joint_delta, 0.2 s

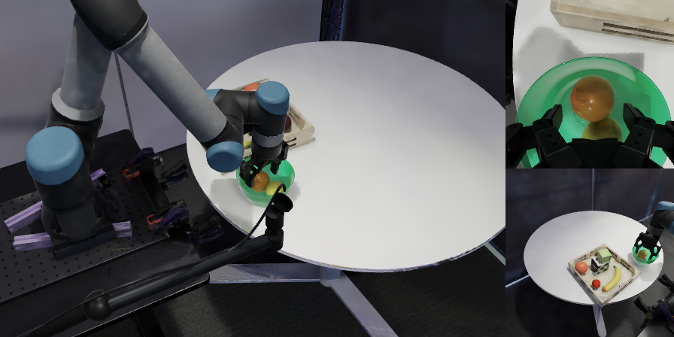R joints -207 -68 127 -144 -84 -128, 466 -60 63, -2 13 -99, 98 19 0, 72. Camera -17 -952 1096, 32 63 -70, 89 -46 -1

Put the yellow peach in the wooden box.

R505534509457500504501
